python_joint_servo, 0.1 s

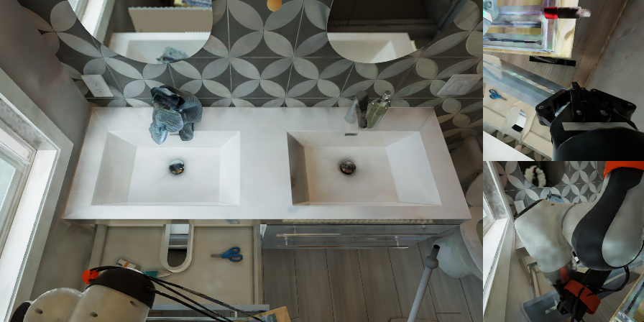R joints 16 15 42 -148 -11 143 62, 163 326 -82, -20 -22 -95, -14 97 -19, 0. Camera 86 -133 1098, 44 -11 -89, -25 -97 0
arm.servo_j([0.282, 0.260, 0.729, -2.591, -0.194, 2.500, 1.081])
arm.gripper.move(0.000)

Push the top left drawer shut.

arm.servo_j([0.320, 0.309, 0.661, -2.597, -0.284, 2.537, 1.156])
